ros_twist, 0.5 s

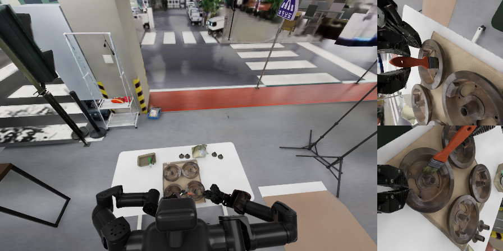R 336 -193 51, 46 55 -70, 77 -64 0, 0. L 308 -61 137, 45 -57 -69, 80 59 4, 22. Camera -67 -39 1278, 69 -4 -73, -5 -100 0

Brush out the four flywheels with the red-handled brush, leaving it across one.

right_twist: {linear: {x: 0.000, y: 0.000, z: 0.001}, angular: {x: 0.00, y: 0.00, z: 0.00}}
right_gripper: {position: 0.000}
left_twist: {linear: {x: -0.006, y: -0.024, z: 0.068}, angular: {x: 0.01, y: 0.01, z: 0.00}}
left_gripper: {position: 0.000}
